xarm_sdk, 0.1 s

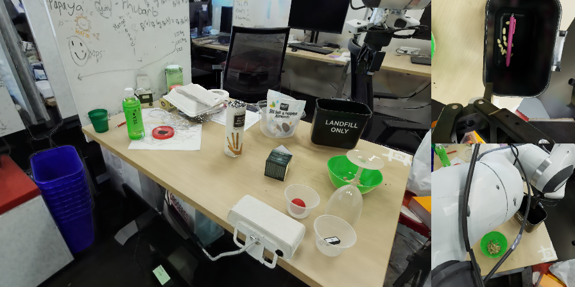R 591 -426 276, 6 2 -100, 63 -78 2, 88. Camera 258 521 527, 65 -55 -53, -63 -77 2
arm.set_servo_cartesian([590.7, -425.9, 276.4, 178.8, -3.3, 39.1])
arm.set_gripper_position(849)

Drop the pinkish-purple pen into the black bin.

arm.set_servo_cartesian([580.2, -423.6, 277.2, 179.8, -1.1, 37.6])
arm.set_gripper_position(848)
